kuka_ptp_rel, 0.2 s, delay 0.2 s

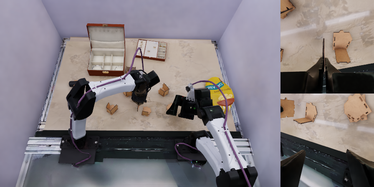R joints 11 39 33 -50 -24 23, 144 -189 118, 41 51 -76, 6 -85 -53, 79. L joints -57 109 87 -58 -10 -42, 212 -5 88, 23 -5 -97, -23 -97 -1, 2. Camera -193 -7 960, 47 0 -88, 3 -100 2

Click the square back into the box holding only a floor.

R: GRIP(79.3)
L: PTP_REL {A1 -0.97, A2 0.61, A3 0.44, A4 0.68, A5 -0.31, A6 -0.65}
L: GRIP(0.0)
